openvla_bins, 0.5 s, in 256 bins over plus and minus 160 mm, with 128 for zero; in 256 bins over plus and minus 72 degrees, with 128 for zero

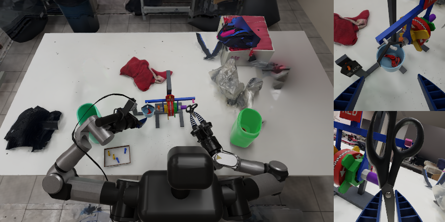R 150 22 1144, -41 -82 40, 87 -48 -9, 20. L -150 19 1063, 47 -21 85, 79 52 -31, 89. Camera 1157, -1 -51 -86

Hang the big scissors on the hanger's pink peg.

130 123 133 125 128 126 0 128 128 128 128 128 128 224
